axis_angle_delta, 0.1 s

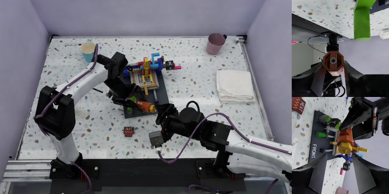R 180 -37 183, 43 79 -44, 44 24 86, 56. L 224 25 162, -31 -57 -76, 87 -49 1, 36. Camera -168 10 949, 48 0 -88, -1 -100 0

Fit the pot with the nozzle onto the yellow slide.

right position: 0.5 0.4 0.4; rotation: -0.29 -0.86 0.42 15.6; gripper: 5.6
left position: 0.0 0.0 0.0; rotation: -0.92 0.38 -0.06 0.1; gripper: 0.0
